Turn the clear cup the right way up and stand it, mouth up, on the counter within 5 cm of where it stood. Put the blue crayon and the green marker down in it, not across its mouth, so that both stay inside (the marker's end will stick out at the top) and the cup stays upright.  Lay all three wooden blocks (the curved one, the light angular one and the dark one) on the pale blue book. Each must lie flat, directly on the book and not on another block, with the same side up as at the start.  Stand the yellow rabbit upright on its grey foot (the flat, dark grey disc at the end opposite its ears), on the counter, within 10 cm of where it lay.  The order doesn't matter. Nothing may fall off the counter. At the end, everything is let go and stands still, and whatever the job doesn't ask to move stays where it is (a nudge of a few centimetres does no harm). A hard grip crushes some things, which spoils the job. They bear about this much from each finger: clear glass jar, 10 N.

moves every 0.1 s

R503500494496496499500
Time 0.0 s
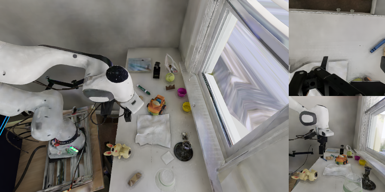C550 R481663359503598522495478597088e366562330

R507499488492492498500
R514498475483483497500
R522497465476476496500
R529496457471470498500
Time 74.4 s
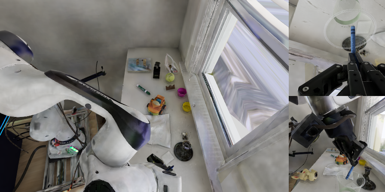C550 R524645283546583531446498584006e398559328

R501555498
R502542497
R502531496
R502520496
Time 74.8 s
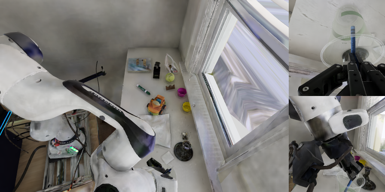C550 R524656283545583531446498584006e404560329

R502514496
R501511497
R501510497
R501509497
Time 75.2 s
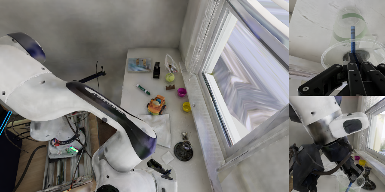C550 R524658283546583531446498584006e405560329

R501508497
R501508498498501500511
R501508498498501500511
R500508498498501500508
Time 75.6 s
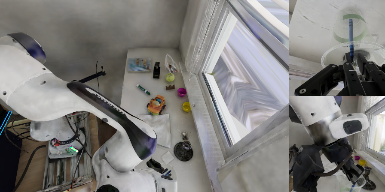C550 R524658283546583530447499584018e405560329

R500507498
R500505499
R500502499
hold
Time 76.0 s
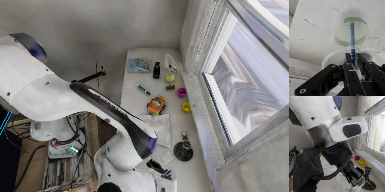C550 R524660282546584529447500585018e406560329

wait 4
R499487500
R498476499
R496459499
R493445499
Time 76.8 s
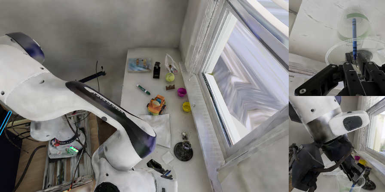C550 R525655281547584528447502585018e404560329

R493446504500499501540
R493452509500499501540
R497467527497495503540
R500480543494492505540
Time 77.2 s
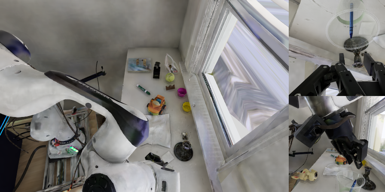C550 R525643284548583528444504582043e396559327

R505489564490488506540
R508495579487485507535
R509498587486483506526
R510498588485482505517
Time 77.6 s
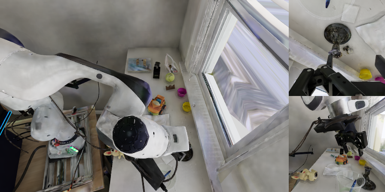C550 R529641308538589526429510570078e394559330

R510498586485482505508
R510498583485482505500
R511499581485482505500
R512499579485481506500
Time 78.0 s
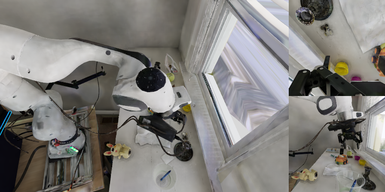C550 R532641337530593522415516550082e395558333

R515499578485481507500
R518499577485481508500
R521500577485481509500
R523500577485482509500
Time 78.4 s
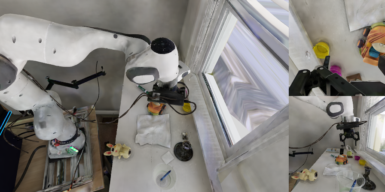C550 R534641365521596517405516526082e403559339

R525501577486481509500
R527501577486481509500
R528507576486480509500
R529512575487479509500
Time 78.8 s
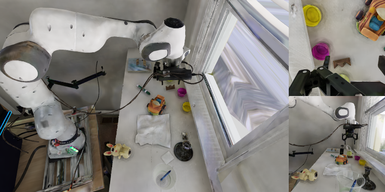C550 R538642392511599511401511503082e416562350

R528525570488480509500
R528536564489482508500
R525544547490486507500
R522546533491489505500
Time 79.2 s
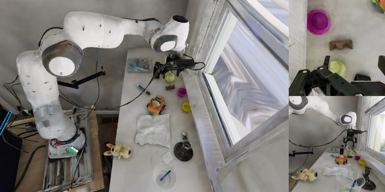C550 R542653413503600506401503483082e430571362

R518536516493493504500
R514524506495496502500
R511509499496498501500
R508499496497500500500
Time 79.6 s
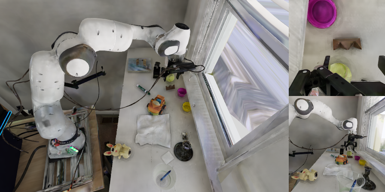C550 R544663418500600503402500478082e437576367

R506495495497500500500
R504495494497501500500
R503496493497501501500
R503497493497501501500
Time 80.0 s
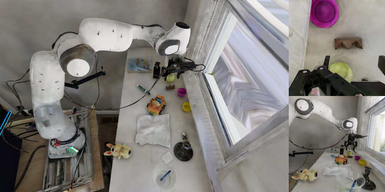C550 R545662418500600502403501477082e437577367

R503498494497501501500
R503499496
R502500498
hold
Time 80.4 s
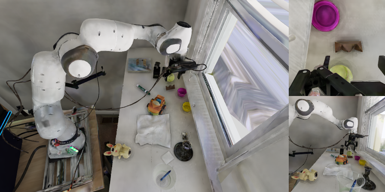C550 R546661417500600500403500477082e438577367

hold
hold
hold
hold
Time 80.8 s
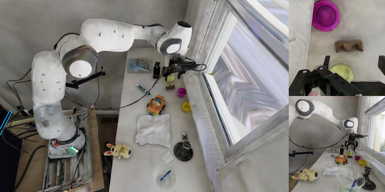C550 R546661417500600500402500478082e438578367

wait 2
R499510499
R499520500500498500500
R499535500
R500546500501497499500
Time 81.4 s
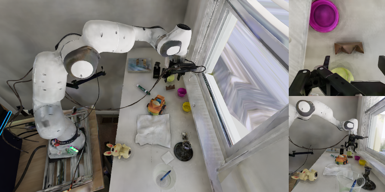C550 R546666417499600499402498478082e439579367

R501546500501497499500
R500540499501497499500
R500528499501497498500
R500519499501497498500
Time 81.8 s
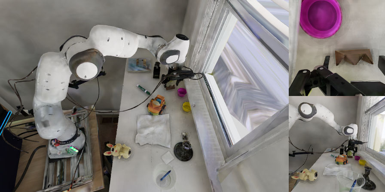C550 R546678417498600499402498478082e442581369

R499512499502497498500
R499509499502497498500
R499507498502497498500
R499507498501497498500
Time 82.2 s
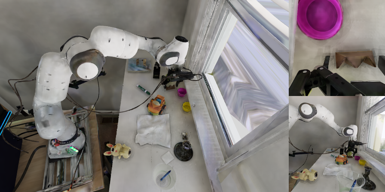C550 R546680417498600499402498478082e442582369

R499506498501497498500
R499506499501497498500
R499505499502497499500
R499505499502497499500
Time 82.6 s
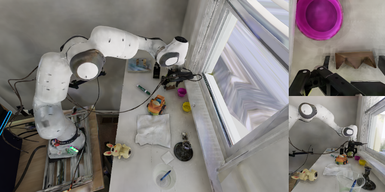C550 R546680417499600499402498478082e442582369

R499505498502497499460
R499504499502497499460
R499504499501497499460
R498501500501498499460
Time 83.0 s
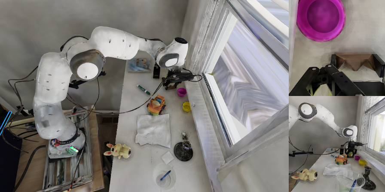C550 R546681417500600499403499476064e442582369

R497501500501499499460
R497501500501500500460
R497501499501500500460
R497501499
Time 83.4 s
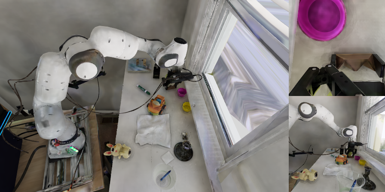C550 R546681417501600500403501475064e441581369

R497501499
R497501499
R498501500
R498501500
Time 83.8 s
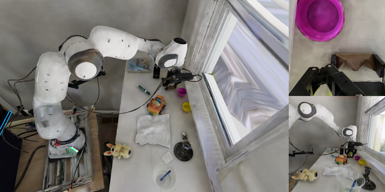C550 R546681417501600500403501475064e441581368

hold
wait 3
R491493502
R483484503
R474462509499505501490
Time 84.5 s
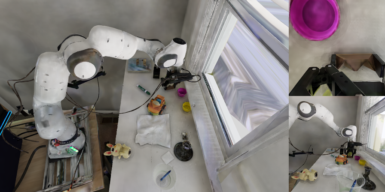C550 R544681417499600501403500475064e439579368

R468440514499509500490
R467418522499516499490
R466407526499521498490
R461411534499529498490
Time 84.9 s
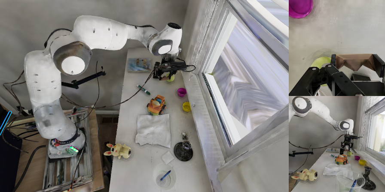C550 R535665423498600502401498485064e432573366

R458420540498537498490
R454441547497544498490
R453458552497548498490
R453475553496550498490
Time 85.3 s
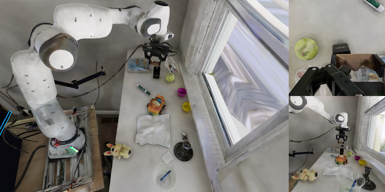C550 R516645439498600503404497529064e422568365

R453485552496552498490
R453490549495552498490
R453492547495553498490
R453497547496553498490
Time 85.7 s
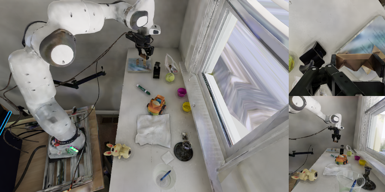C550 R498645457496600503431496572064e418567369

R453501547496553497490
R456518546496550496490
R460532546497548496490
R472548538497540495490
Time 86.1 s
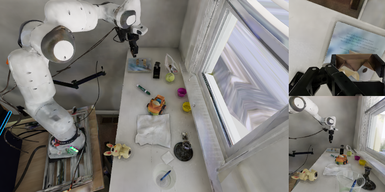C550 R482649469496600502467497594064e414567372

R482558530497532495490
R494554521498523495490
R501546515498516495490
R507531510499511495490
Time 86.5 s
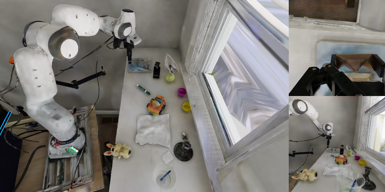C550 R474670476496600500493500600064e415570378

R509520508499507495490
R510511507500505495490
R509507507500504495490
R509503506499503495490
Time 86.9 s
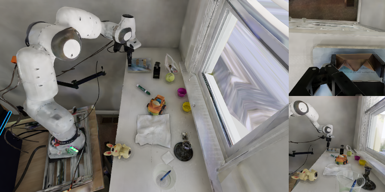C550 R474676476496600500496499600064e416571379

R509502506499503496490
R509500507499503496490
R510500507500503495490
R510499508500503495490
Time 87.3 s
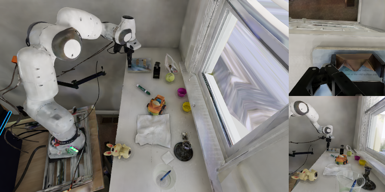C550 R474677476496600500496500600064e416572380

R510498507500502496490
R509497507499502496490
R510496507499502496490
R510496507499502496490
R510496507499502496490
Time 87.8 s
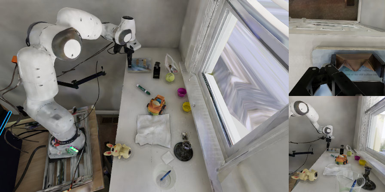C550 R474678476497600500497500600064e416572380

R509496507499502496514
R507497507500502497512
R505498506500501498512
R503499504500500499505
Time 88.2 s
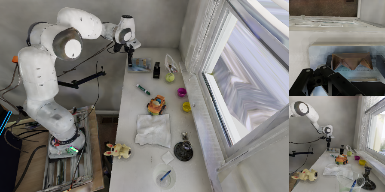C550 R476677478500600500498500600076e416572380

R503500501
hold
hold
R500500498
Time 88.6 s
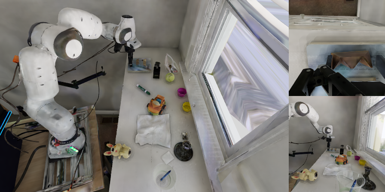C550 R476677478500600500498500600075e416572381

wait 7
R499489496
R499479493499501500500
R501471479496506497500
R503465465493512494500
R506470446490521488460
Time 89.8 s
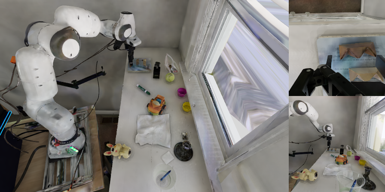C550 R479670473505600496505504600074e414570378

R506478431487528483460
R504486419487533478463
R502491413487535476473
R501492413490534474482
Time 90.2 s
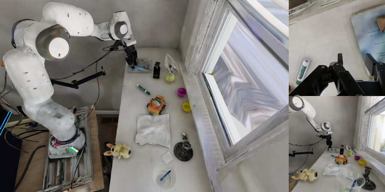C550 R485665453523594477539513591039e409565370

R501492415491532473492
R500492425494527475500
R498493435496523478500
R496495451498516484500
